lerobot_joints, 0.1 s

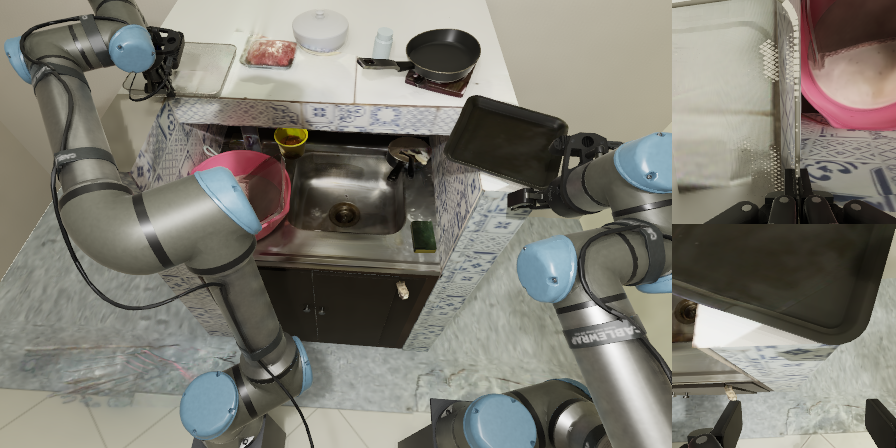R joints -73 -55 -111 -78 82 16, 378 -344 417, 47 -2 -88, -2 -100 2, 88. L joints -58 -112 -56 -87 83 121, 688 512 413, 26 0 -96, -96 0 -26, 4. Camera -106 32 1018, 57 3 -82, 7 -100 1
{"right_j1.pos": -72.8, "right_j2.pos": -55.2, "right_j3.pos": -111.4, "right_j4.pos": -78.2, "right_j5.pos": 82.0, "right_j6.pos": 15.7, "right_grip.pos": 100, "left_j1.pos": -57.9, "left_j2.pos": -112.3, "left_j3.pos": -56.3, "left_j4.pos": -87.1, "left_j5.pos": 82.5, "left_j6.pos": 120.9, "left_grip.pos": 5}

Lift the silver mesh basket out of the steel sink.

{"right_j1.pos": -72.8, "right_j2.pos": -55.2, "right_j3.pos": -111.4, "right_j4.pos": -78.2, "right_j5.pos": 82.0, "right_j6.pos": 15.7, "right_grip.pos": 100, "left_j1.pos": -58.0, "left_j2.pos": -112.4, "left_j3.pos": -56.1, "left_j4.pos": -87.2, "left_j5.pos": 82.7, "left_j6.pos": 120.9, "left_grip.pos": 4}
